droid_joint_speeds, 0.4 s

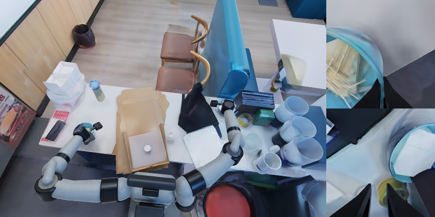R joints -78 49 -71 -61 -2 21 -68, 540 -433 137, 15 -20 -97, 94 -28 21, 18. L joints -96 93 -101 -109 31 47 -43, 278 449 103, 12 10 -99, -66 -73 -16, 3. Camera -101 -42 1186, 51 3 -86, 9 -100 1

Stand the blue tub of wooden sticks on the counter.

[0.11, -0.13, 0.18, 0.34, -0.15, -0.20, -0.02, 0.77, 0.21, -0.04, -0.01, 0.09, 0.11, -0.11, 0.24, 1.00]
